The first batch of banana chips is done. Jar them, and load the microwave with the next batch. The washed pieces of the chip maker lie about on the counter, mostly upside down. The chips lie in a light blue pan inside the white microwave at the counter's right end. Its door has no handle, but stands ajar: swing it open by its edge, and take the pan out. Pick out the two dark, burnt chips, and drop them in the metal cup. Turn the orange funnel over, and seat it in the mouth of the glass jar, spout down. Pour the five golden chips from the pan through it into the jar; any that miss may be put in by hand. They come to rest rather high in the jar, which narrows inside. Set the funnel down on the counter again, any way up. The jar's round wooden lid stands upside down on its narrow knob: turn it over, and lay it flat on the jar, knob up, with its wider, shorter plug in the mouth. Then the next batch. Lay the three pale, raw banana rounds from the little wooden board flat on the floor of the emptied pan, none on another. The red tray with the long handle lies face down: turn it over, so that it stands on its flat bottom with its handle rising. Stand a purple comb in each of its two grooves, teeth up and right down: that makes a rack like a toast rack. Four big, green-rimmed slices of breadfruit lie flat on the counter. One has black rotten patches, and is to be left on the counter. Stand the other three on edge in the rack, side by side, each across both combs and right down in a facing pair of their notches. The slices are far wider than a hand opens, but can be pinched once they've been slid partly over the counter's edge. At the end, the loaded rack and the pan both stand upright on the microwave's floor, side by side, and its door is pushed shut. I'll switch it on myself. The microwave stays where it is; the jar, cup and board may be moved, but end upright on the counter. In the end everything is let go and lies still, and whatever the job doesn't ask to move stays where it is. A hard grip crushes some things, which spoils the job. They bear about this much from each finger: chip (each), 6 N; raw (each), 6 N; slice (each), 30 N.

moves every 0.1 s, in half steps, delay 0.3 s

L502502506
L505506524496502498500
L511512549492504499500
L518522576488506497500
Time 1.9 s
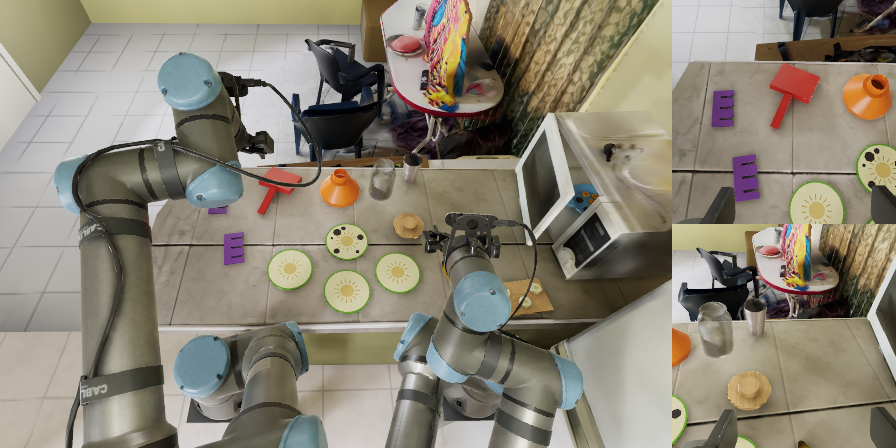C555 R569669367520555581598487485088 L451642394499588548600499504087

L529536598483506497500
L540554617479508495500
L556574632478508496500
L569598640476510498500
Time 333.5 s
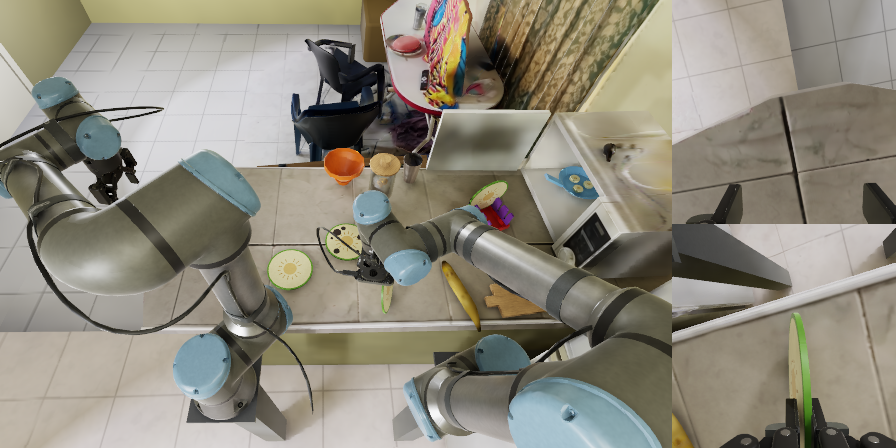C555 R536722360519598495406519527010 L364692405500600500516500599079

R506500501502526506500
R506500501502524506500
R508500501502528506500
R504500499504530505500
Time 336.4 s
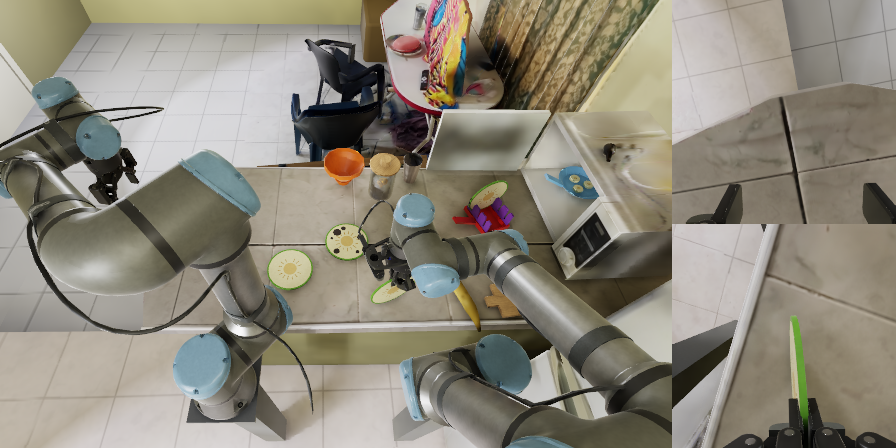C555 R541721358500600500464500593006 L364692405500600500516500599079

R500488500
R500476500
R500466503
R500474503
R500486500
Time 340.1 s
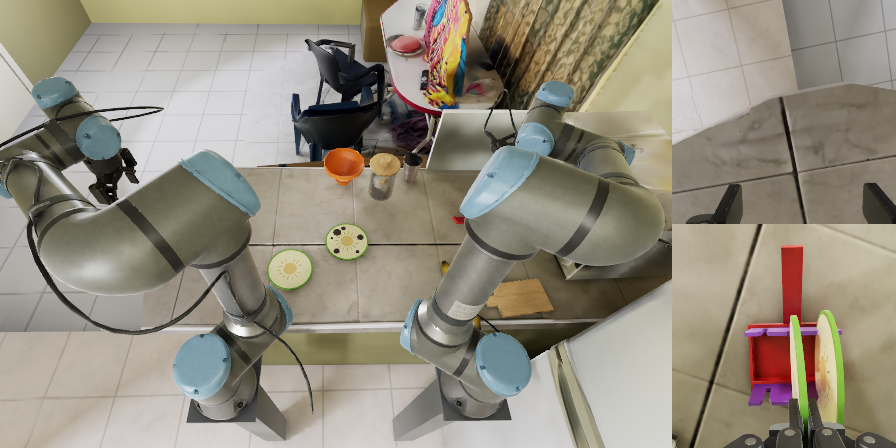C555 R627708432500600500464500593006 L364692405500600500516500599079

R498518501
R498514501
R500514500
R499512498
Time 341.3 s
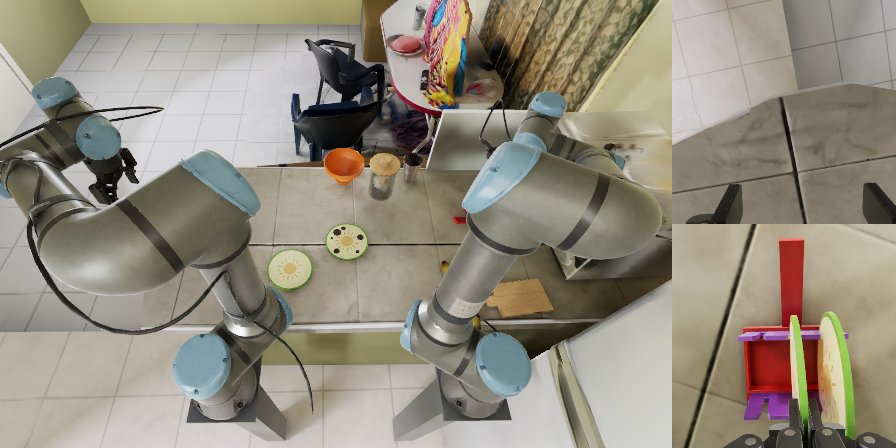C555 R627715432500600500464500593006 L364692405500600500516500599079

R500508500
R500508500
R500508500
R499506498
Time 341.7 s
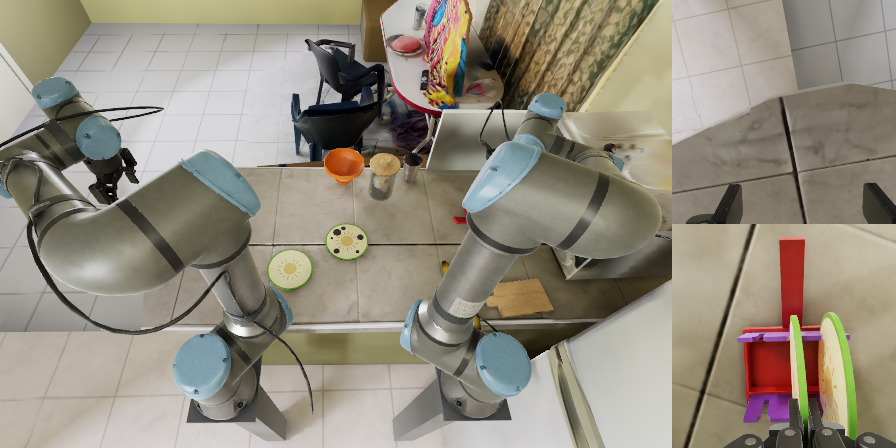C555 R627716432500600500464500593006 L364692405500600500516500599079

R499508498
R499508498
R500508500
R500504500
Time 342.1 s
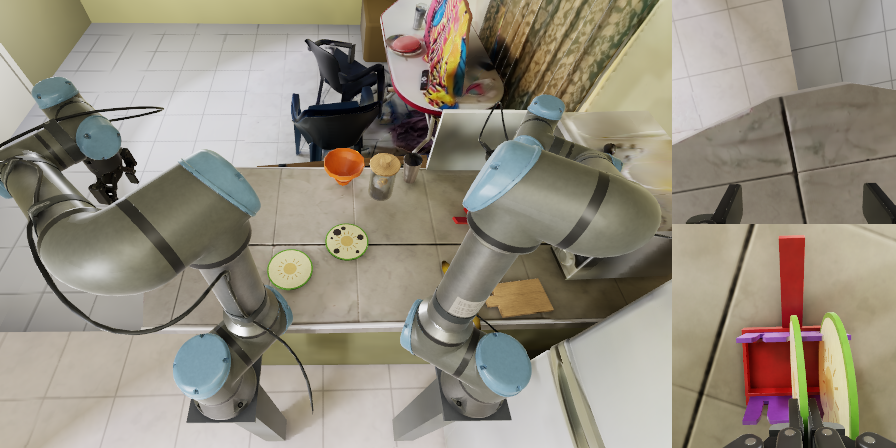C555 R627717432500600500464500593006 L364692405500600500516500599079

hold
hold
hold
R499500498500500500514
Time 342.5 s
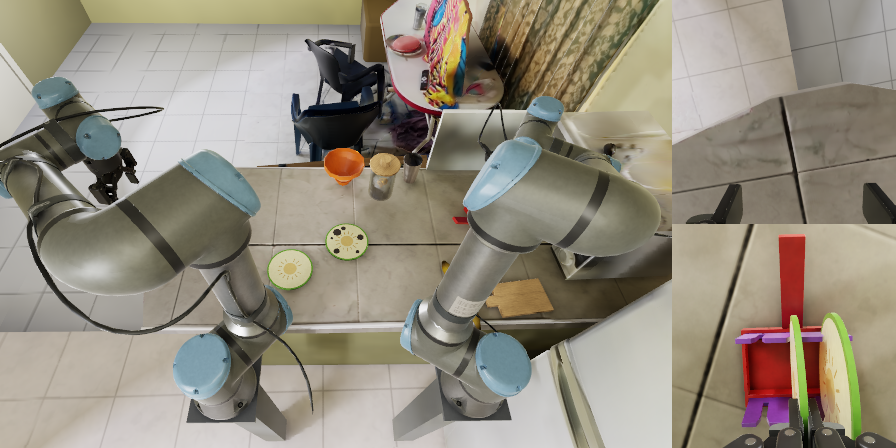C555 R627718432500600500464500593006 L364692405500600500516500599079

R499500498500500500513
R500488500500500500512
R500474500
R500464500
R500464500
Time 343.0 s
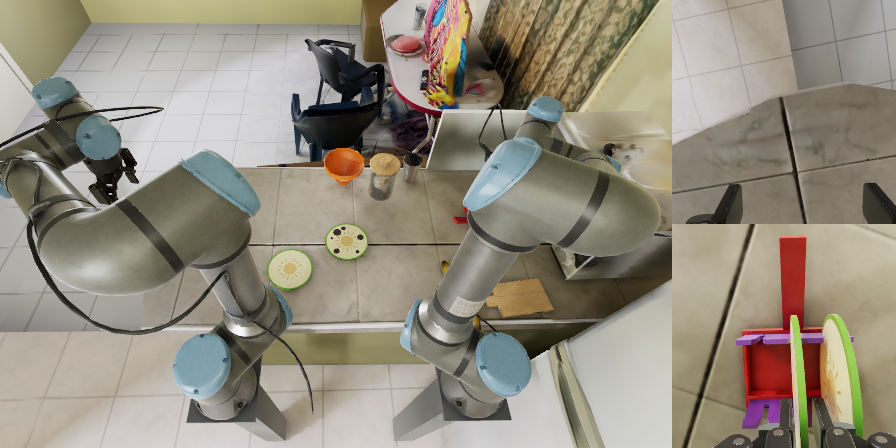C555 R627718432499600500464500593018 L364692405500600500516500599079

R501464502
R501464502
R501468502
R500482500
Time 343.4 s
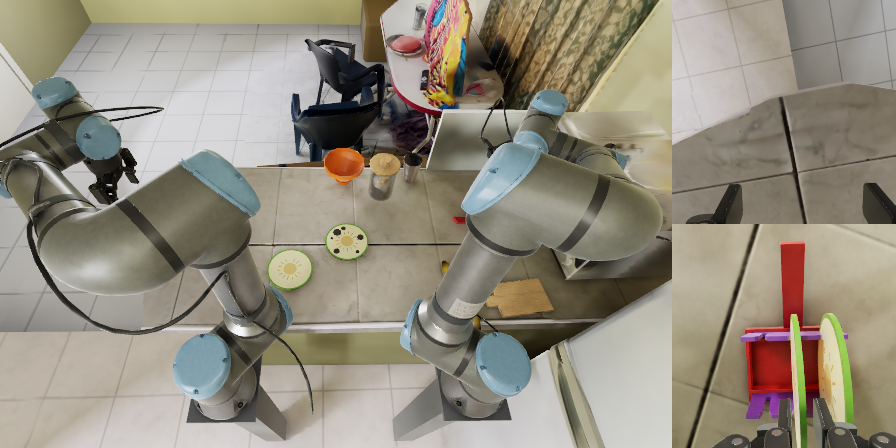C555 R627713431499600500464500593018 L364692405500600500516500599079

R500492500
hold
hold
R471498501500492500500
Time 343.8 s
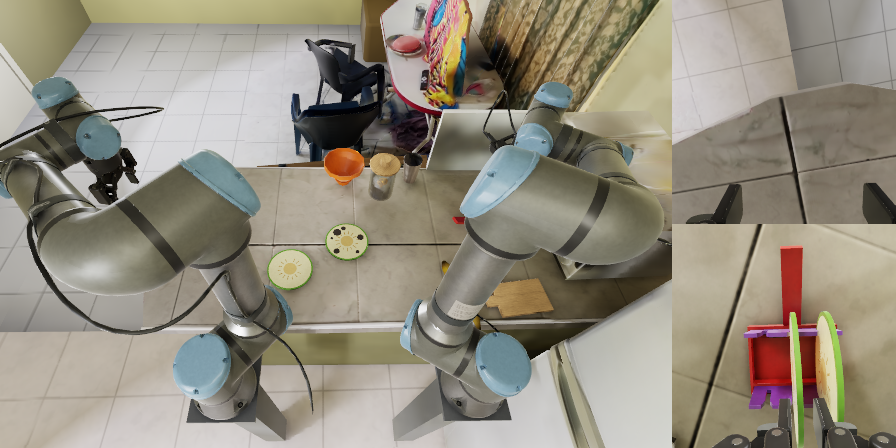C555 R627708432499600500464500593018 L364692405500600500516500599079

R402500497500468500500
R312504485500438500500
R255506464502416499500
R246508441502410499500
R284508429500420500500
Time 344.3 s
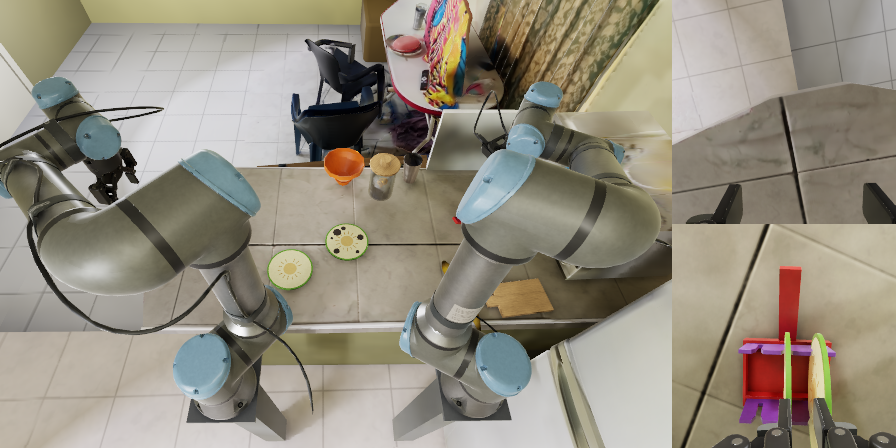C555 R616708431499600500453500588018 L364692405500600500516500599079

R356506444500444500500
R436504472500474500500
R485502493500492500500
hold
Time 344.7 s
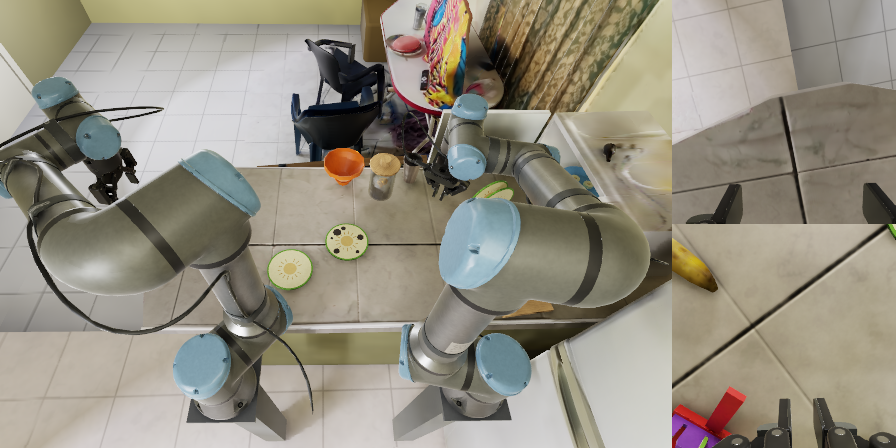C555 R574710421500600500415500553018 L364692405500600500516500599079

hold
hold
hold
R486502505500496500500
